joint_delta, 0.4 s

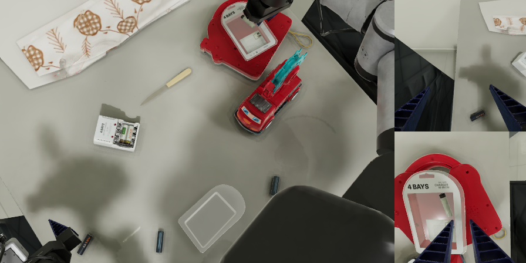R joints -52 -69 44 -52 -82 72 -78, 428 -519 81, 17 -6 -98, -32 -95 0, 29. L joints -8 9 7 -137 14 84 93, 441 224 189, 80 -10 -59, -15 -99 -3, 103. Camera 168 32 1081, 18 -21 -96, -75 -66 0

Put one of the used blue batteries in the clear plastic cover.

R483452490443485549526501
